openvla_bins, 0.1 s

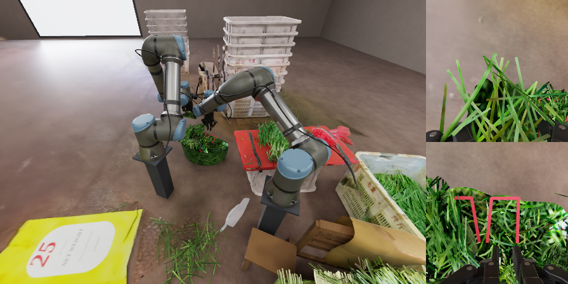R -30 -109 1409, 1 76 65, 92 25 -31, 20. L -192 -233 1515, 9 62 78, 92 26 -31, 71. Camera 745, 0 -76 -65

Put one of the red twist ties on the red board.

140 150 148 128 129 129 58 128 128 128 128 128 128 165
